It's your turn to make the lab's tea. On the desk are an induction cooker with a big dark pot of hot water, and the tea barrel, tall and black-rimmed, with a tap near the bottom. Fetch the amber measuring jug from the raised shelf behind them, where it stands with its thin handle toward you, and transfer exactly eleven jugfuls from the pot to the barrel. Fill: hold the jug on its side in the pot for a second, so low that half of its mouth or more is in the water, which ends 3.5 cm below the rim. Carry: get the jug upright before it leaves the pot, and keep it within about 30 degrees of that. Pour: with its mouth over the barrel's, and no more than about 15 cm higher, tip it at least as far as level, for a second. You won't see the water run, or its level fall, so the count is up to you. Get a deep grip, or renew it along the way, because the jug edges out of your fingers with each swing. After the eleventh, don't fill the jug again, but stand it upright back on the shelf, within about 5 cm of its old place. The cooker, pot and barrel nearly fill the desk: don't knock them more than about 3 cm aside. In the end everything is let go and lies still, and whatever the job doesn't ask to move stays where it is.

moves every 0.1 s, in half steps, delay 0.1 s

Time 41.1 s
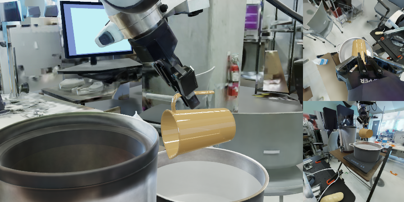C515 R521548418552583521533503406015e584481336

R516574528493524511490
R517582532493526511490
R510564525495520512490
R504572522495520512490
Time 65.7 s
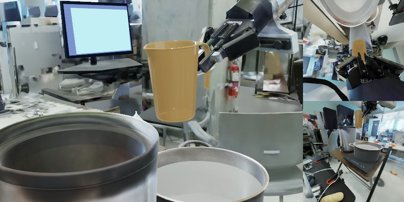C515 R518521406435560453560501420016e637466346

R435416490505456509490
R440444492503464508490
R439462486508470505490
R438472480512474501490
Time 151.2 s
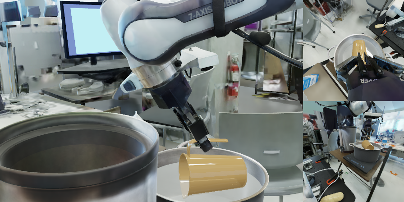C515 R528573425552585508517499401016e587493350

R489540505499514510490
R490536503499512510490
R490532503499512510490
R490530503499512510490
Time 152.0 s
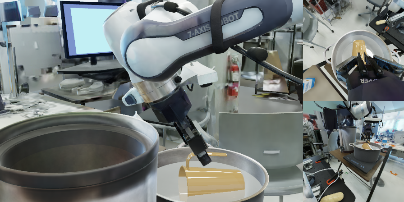C515 R529580426552585506514498401016e587496352

R490514499499510508490
R490512501499510508490
R490510501499510508490
R490510501499510508490
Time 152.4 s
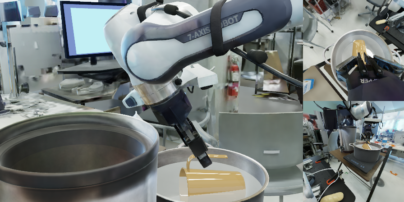C515 R528580426551586505513498401016e587497352

R492510501499508508490
R494508501499504506490
R496504500
hold
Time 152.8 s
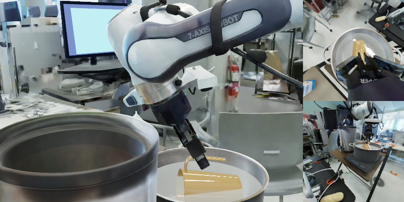C515 R528582426549587504510499400016e587497353

R498500496
R498498496
hold
hold
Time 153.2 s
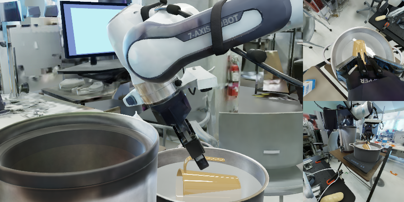C515 R527582426548587503510499400016e587497353

hold
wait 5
R510492499499500514490
R518486500497498532490
R530478499496498546490
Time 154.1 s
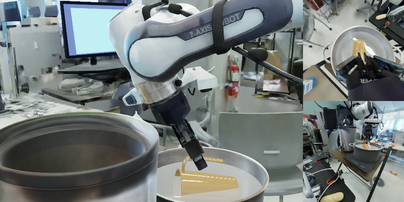C515 R525583427542591503510499401016e592494353

R545466494495498550490
R553466487495498550490
R554472479495494550490
R553482475495492550490
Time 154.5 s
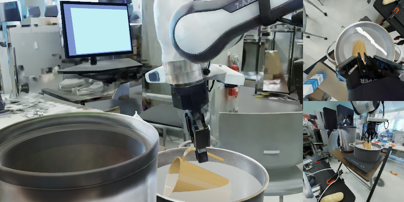C515 R528579429514599500508498400016e608482354

R549488474497492550490
R546492476497492550490
R544494480497492550490
R540498484499492550490
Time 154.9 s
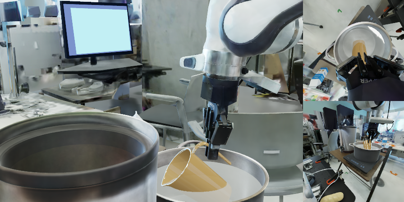C515 R533578427485599496510497400016e623473352

R535502487499492550490
R529504489499494552490
R523506490499494552490
R511492489499494554490
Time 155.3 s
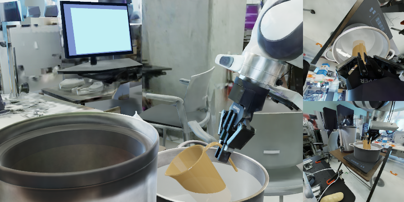C515 R538579426460591494510498401016e637470351

R499480488499492558490
R486442481498494560490
R474410476498494562490
R465378471499490554490
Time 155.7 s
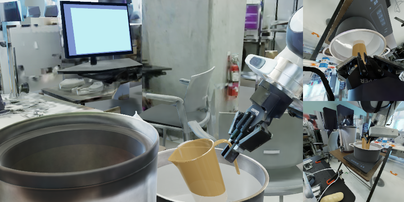C515 R538573422437577490512497401016e651473351

R459360468502488546490
R453352470501474536490
R453352470499460528490
R452354477498450524490
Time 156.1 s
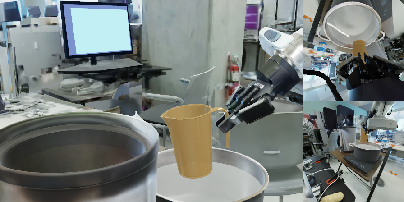C515 R532553416426565483520498402016e660474349

R451352489498446522490
R446352495498442518490
R440354494501442514490
R436358494505440513490
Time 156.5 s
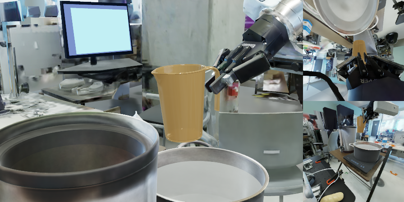C515 R524531411429559463545498411016e656476352

R436366494507440511490
R435398490509444509490
R433428488509450509490
R439458488509456509490
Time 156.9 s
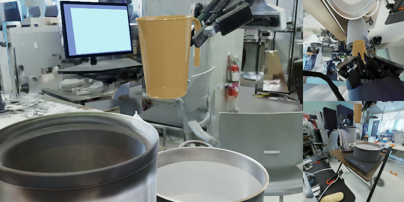C515 R514512405440559447567502426016e642479358

R442476481512462505490
R440484474516468501490
R439486468520470500490
R456490480516476499490
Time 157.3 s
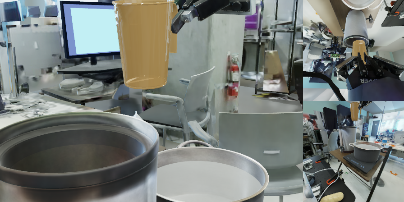C515 R504508398449562441578506438016e629483361

R456500476520480498490
R456512472524482496490
R451520463529482495490
R464518477525486494490
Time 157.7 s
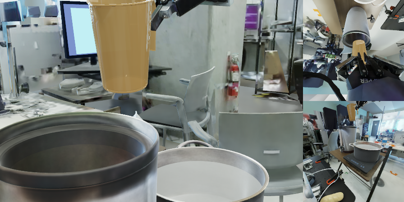C515 R495508390455568441584508446016e621482360

R462522474531488493490
R460530474537490491490
R460534472539492490490
R468524473547496486490
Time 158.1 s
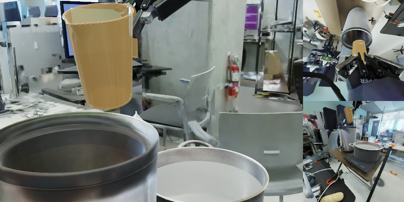C515 R488510382461576447587511451016e616479356

R478510480554502481490
R489498487558506477490
R495490489561510473490
R497488492563510474490
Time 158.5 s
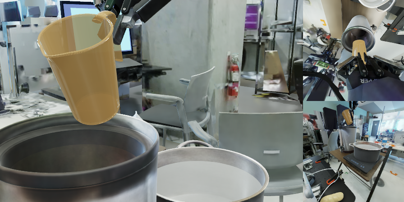C515 R484510376468589466588514455016e612473348

R496488496563512474490
R496490498561512473490
R498488500559512473490
R500488502559512473490
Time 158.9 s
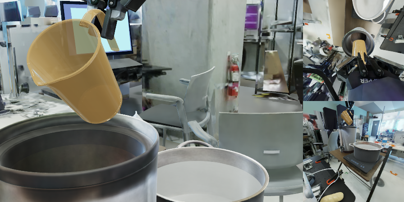C515 R481509371479598494588516455016e607466338

R504486502557512471490
R506484503557512471490
R504480502553512473490
R503476508540510482490
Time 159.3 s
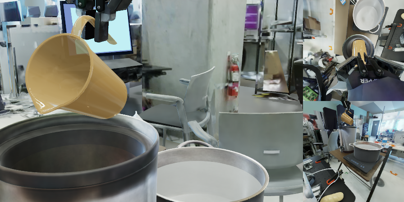C515 R481510368494597521588515456016e601463329

R503476510538510483490
R505476514540510482490
R505478514534510483490
R501480508536510481490
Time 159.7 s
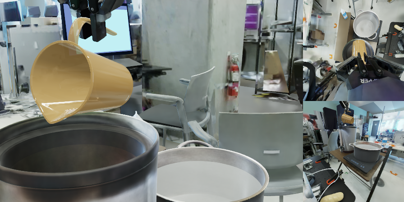C515 R481509367503592539588516456016e596464324

R499480506540510480490
R497484508546510478490
R494490503548512476490
R493494505534510483490
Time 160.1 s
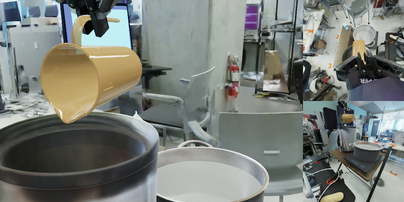C515 R482507366514580558589516456016e591465319

R493496507519508490490
R495492516508506497490
R498488520504506498490
R498486518
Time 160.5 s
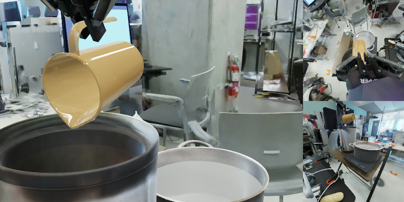C515 R481508366518575564588516456016e587467317

R497488514
R495494508
R494498501
hold
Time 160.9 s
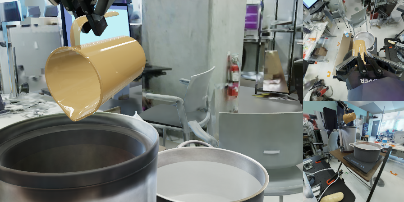C515 R481506367520574564587516454016e586468317

hold
hold
R502498502
R504498502
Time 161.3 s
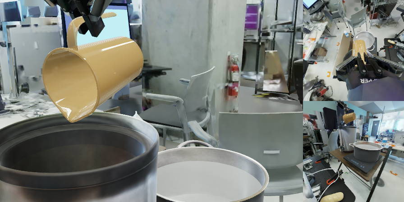C515 R480507367520574564587516454016e584469317

hold
hold
hold
hold
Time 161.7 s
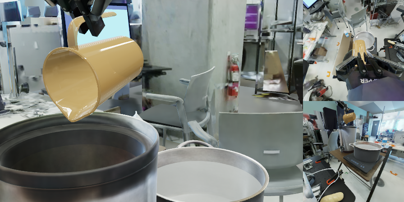C515 R480507367520574564588516454016e585469317

hold
hold
hold
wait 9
R516494522496508502490
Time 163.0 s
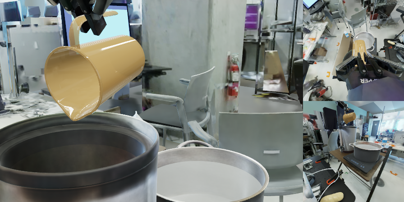C515 R481506367520574564588515455016e585468317

R532488547494518503490
R548484567492528503490
R539486552492524503490
R538492550489526505490
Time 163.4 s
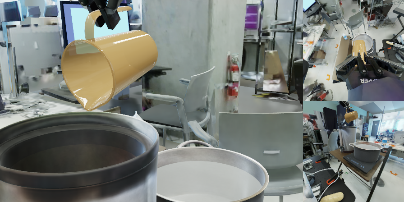C515 R487504376526574562583516447016e586468319

R540496548489526505490
R547500557489530505490
R532502541491524505490
R534508543491524507490
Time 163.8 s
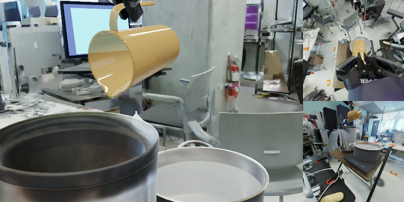C515 R495502385531576557577515438016e587468322

R538514544489524507490
R545518554489528507490
R534514541491522505490
R536520542491524505490
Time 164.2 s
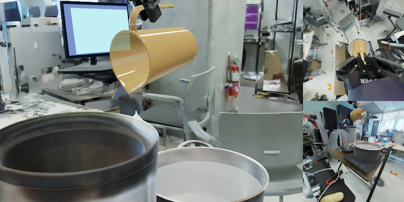C515 R502504394536578552571514431016e589469325

R536526542491526507490
R542532548491530507490
R531528537491524507490
R521546530491524505490
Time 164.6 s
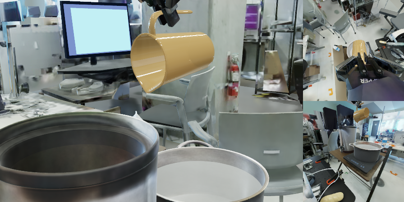C515 R509506402540579546563512424016e590469328

R512568523491526507490
R508588523489530507490
R501574516491524505490
R499580516493520505490
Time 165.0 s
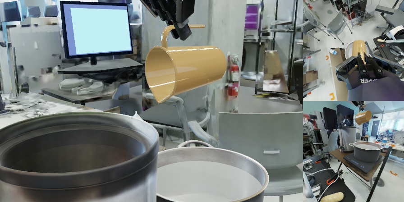C515 R514515407544581539555510417016e591471331

R495584514493520507490
R495596514493522507490
R495578510495518506490
R497582514495518506490
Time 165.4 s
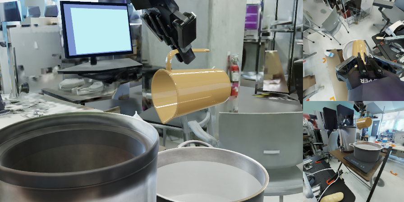C515 R516525410547582533548508413016e590474335

R499586514495520508490
R502596518493522507490
R499576514495518506490
R504576520495520506490
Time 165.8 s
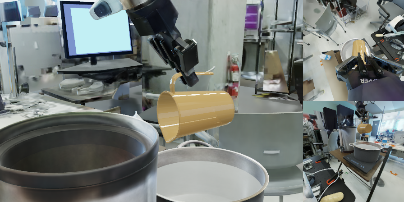C515 R519536413548583527541506409016e590477338

R506578525493522505490
R511584529493526507490
R504568524495522508490
R504572526495522508490
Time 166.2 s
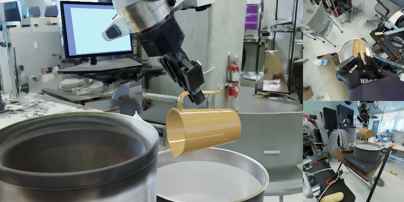C515 R523546418550584521533503406016e590480342

R502578526493524507490
R503586528493526507490
R496572522495522508490
R488578519495520508490
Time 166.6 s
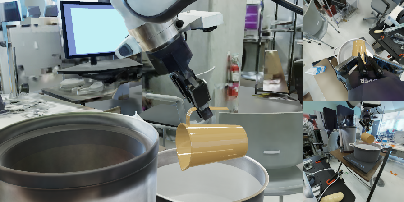C515 R528555422551585514525501403016e591484346

R485586515495520508490
R483592512495520508490
R481580508497518506490
R479574506497516506490
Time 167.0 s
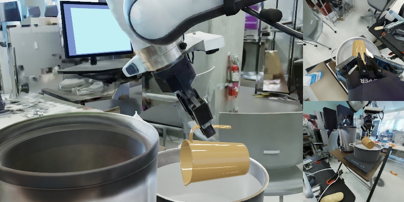C515 R530566425551586509518499402016e590488349

R476564504497514506490
R476558502499512506490
R476552502499512506490
R478546500499510506490
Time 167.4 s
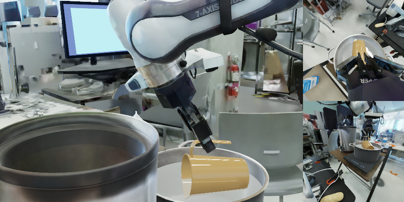C515 R530573426551586507515499401016e590492351

R478542500499510506490
R478538500500510504490
R478536498500510504490
R478536498500510504490
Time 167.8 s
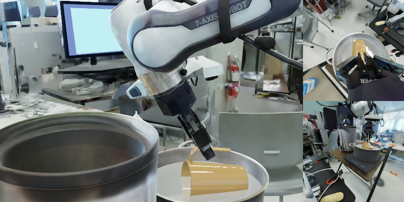C515 R530577426550586505514498401016e589493352

R476536498500508504490
R476530500500508504490
R476526498500508504490
R476520498500508504490
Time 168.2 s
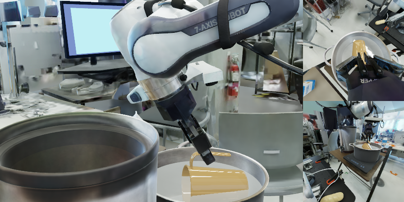C515 R530579426550586505513498401016e589494352

R476518498502508504490
R476518498502506504490
R476518498502506504490
R480514498
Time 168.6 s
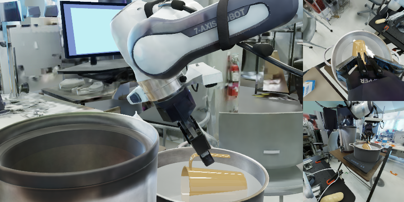C515 R529580426549587504512498401016e589495353

R484508499
R488502501
R494498501
R500496502
